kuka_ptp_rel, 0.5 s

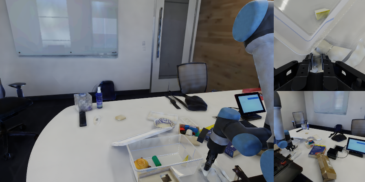R joints -193 -53 149 -191 -85 -51, 357 82 68, 9 8 -99, 63 -78 0, 19. Camera -142 603 661, 90 -28 -34, -29 -96 4

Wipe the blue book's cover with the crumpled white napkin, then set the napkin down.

PTP_REL {A1 -0.34, A2 -1.14, A3 0.24, A4 0.95, A5 0.09, A6 -0.34}
GRIP(0.0)
